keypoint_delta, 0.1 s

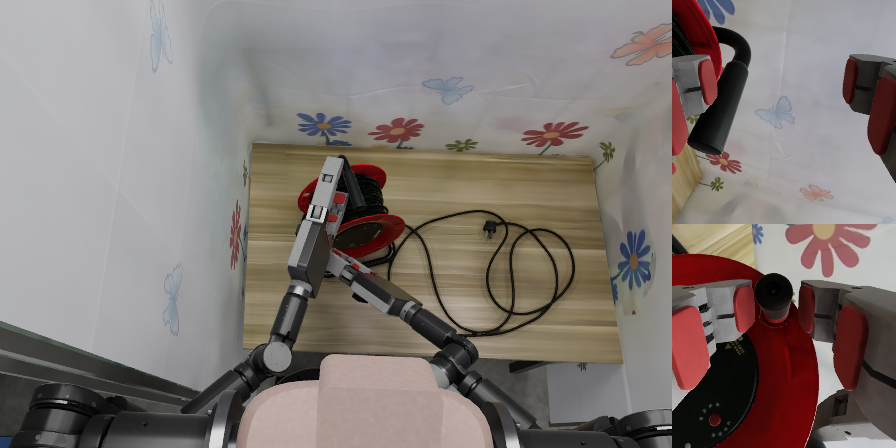R -14 1319 413, -68 39 62, -54 -84 -6, 42. L 18 1156 531, 28 15 95, -8 -98 18, 106. Camera 1531, 1 94 35, 100 -1 0

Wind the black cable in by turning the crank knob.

R509496501502504501495498497 L501496501499498500500499501
